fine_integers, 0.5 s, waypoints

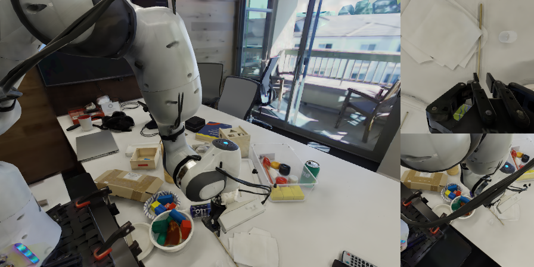R 461 -224 60, 0 0 -100, -97 23 0, 22. Camera 134 -514 655, 58 68 -46, 75 -66 -2
46103,-22446,5964,-19503,24616,52,2153

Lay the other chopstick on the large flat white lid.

45965,-22437,1601,-19693,24441,72,2100
